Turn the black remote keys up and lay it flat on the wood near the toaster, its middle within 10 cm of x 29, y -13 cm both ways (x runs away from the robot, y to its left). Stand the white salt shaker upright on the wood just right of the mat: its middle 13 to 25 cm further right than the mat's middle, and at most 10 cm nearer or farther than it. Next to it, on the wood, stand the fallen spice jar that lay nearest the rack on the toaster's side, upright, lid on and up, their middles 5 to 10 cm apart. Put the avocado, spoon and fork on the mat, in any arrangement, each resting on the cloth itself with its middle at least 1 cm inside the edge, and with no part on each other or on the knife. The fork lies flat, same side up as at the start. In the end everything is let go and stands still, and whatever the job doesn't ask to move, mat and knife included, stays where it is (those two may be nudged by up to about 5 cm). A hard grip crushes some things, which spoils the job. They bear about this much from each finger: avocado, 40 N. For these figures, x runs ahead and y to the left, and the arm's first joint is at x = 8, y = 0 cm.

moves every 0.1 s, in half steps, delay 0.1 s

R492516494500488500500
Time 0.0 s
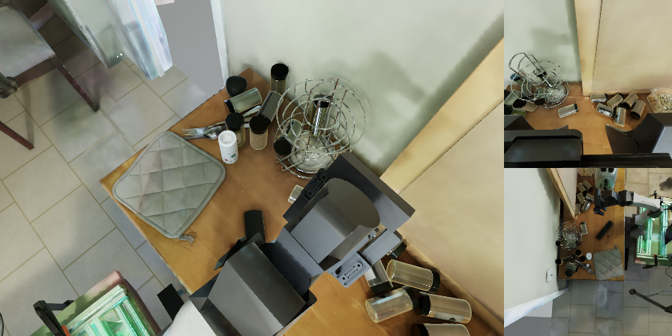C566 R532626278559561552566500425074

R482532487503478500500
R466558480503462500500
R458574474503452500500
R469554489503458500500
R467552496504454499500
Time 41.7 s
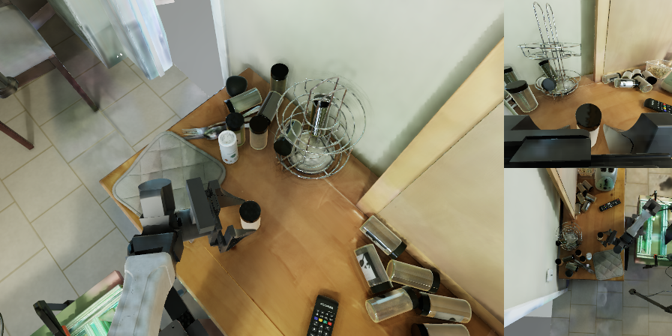C566 R495673297592520535536498407066

R438480463493480507500
R438488477487472513500
R441490497486468517500
R450482535486472523500
R454474562486474525500
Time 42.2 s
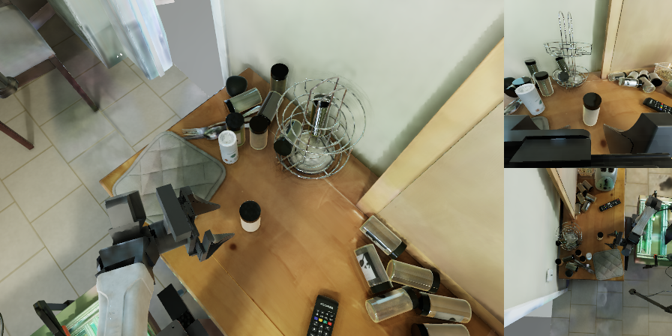C566 R484669294585526546549496413066

R459470578487476524500
R463476582484476524500
R471482579482476524500
R477484576482478521500
R486484579483474523500
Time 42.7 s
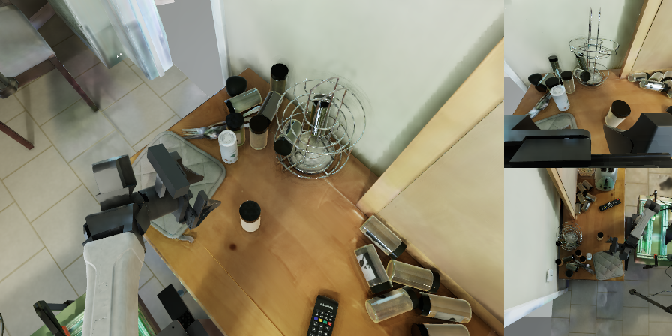C566 R477663307575538554559498419066

R493488578480474523500
R498492572482474521500
R497496554486478517500
R497502542487478515500
R501504535486480514500
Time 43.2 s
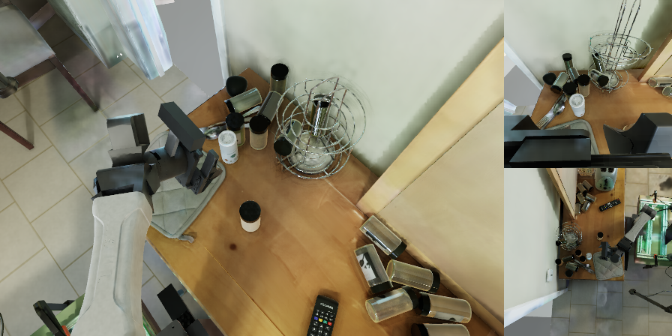C566 R477659323564551558567500426066

R507502535487482513500
R507498533491484511500
R506498525493484510500
R503498523494486508500
R504500521494488508500
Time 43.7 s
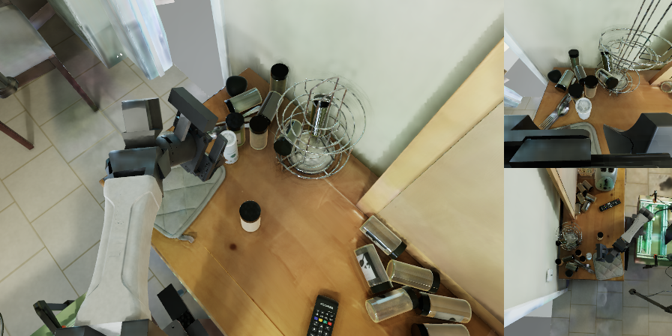C566 R478659329557557559572500431066

R506498523494490508500
R507498521494490508500
R507498518496490507500
R504498510497492506500
R503500506497494503500
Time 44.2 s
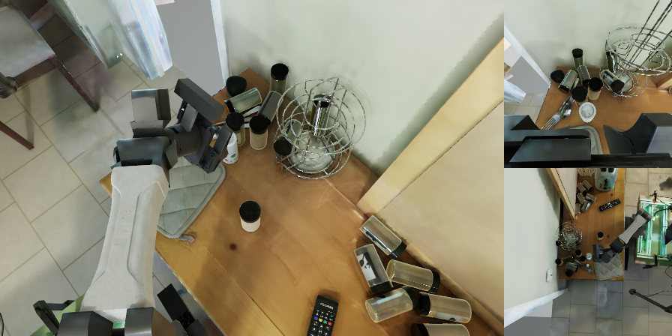C566 R479659332553560560575501434066

R501498504497494503500
R503498506
R503496506
R503496506
hold
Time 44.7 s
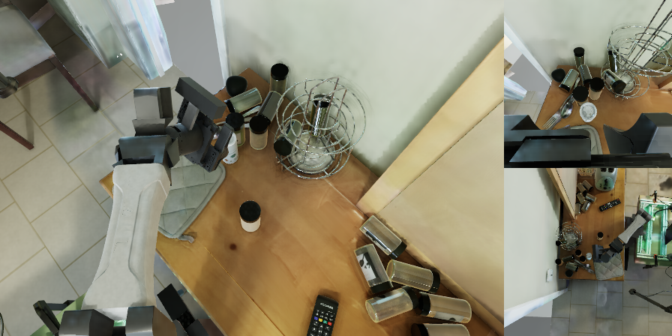C566 R479659333551561560576501435066

hold
hold
hold
hold
hold
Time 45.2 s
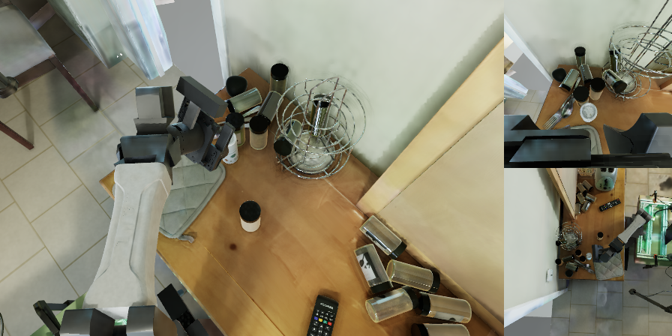C566 R480659333550562561577501436066

hold
R511514509
R523530517
R531546526
R531556531503498500500
R524556530
R517550528503494500500
R508534525503494500500
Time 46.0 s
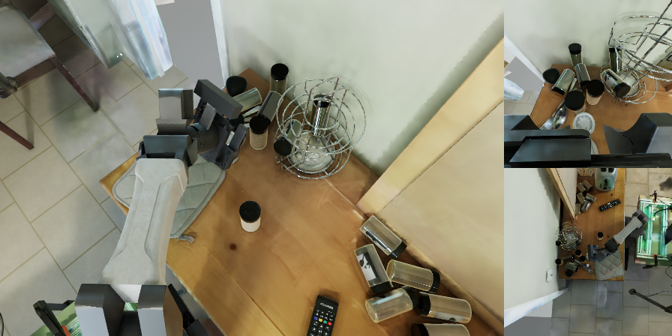C566 R486667337550563559576500435066

R507526521504496499500
R503518514504498499492
R500514508503498500492
R499514501
R499514499
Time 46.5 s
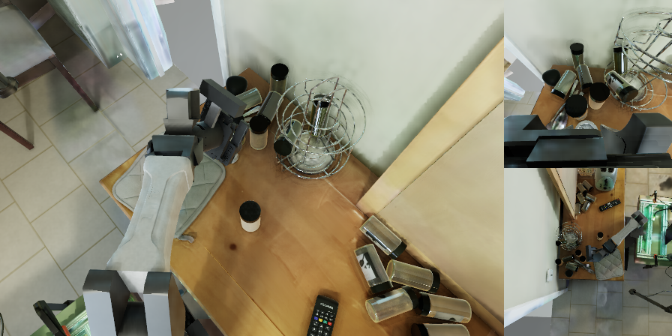C566 R487669340550562561577501436056

R499516499
R499514499
R500512497
R500508500
R500502500500500500460
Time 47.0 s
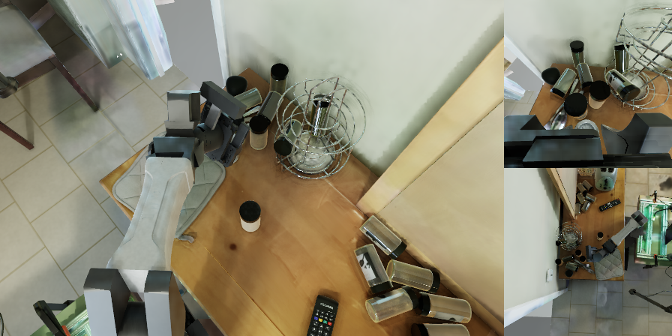C566 R487671340549562561577501437057

R500500500500500500460
R500500500500500500460
R501500499500500500463
R501500499500500500463
R501500499500500500463
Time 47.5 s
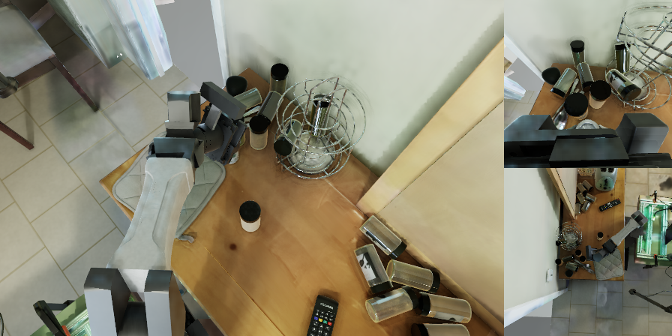C566 R487671340549562562578502437038

R499484496
R496468493
R493448490
R489428486
R490432490
R492440497507502499490
R496452496507502499490
R494454497508502500490
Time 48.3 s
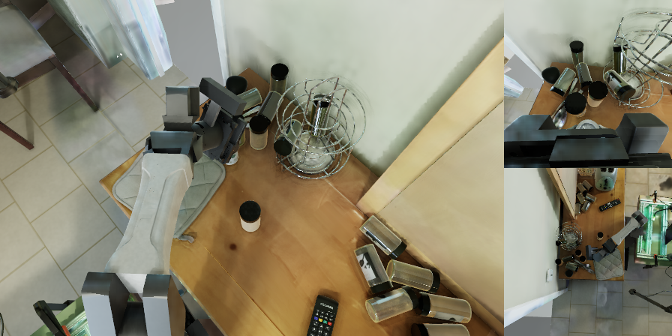C566 R487668338549565559578499437038

R496450501510502499490
R496448504513502499490
R497450506513502499490
R496460504510502499490
R497478503507502499490
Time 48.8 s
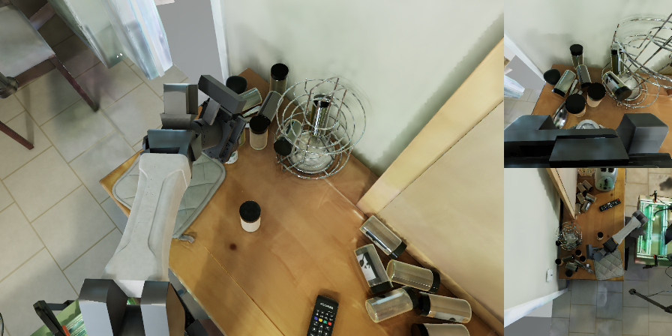C566 R487664338549563560577500436038

R497496500
R499510499
R501512499
R501512499
R501512499
R501512499
R501512499
R501510499
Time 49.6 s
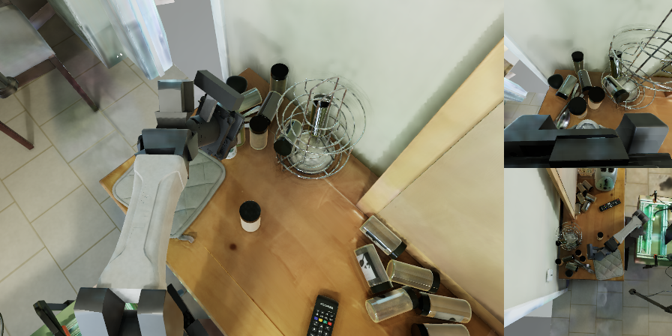C566 R486661338550561561577502436038

R500508500
R501504501
hold
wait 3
R496498473500510500490
R490496442500520503490
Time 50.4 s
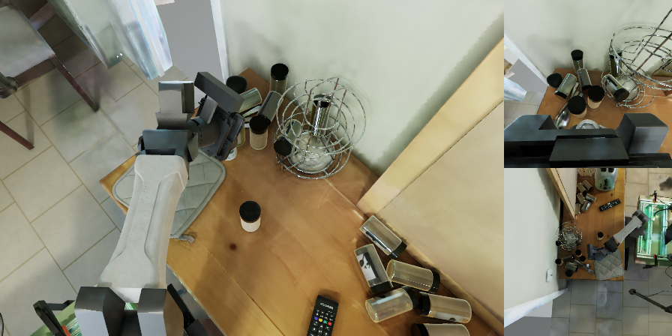C566 R486662338550562561577501436038

R490494442500520503490
R486482426501524501490
R489476421504530501490
R489482404501534501490
R492494392497538500490
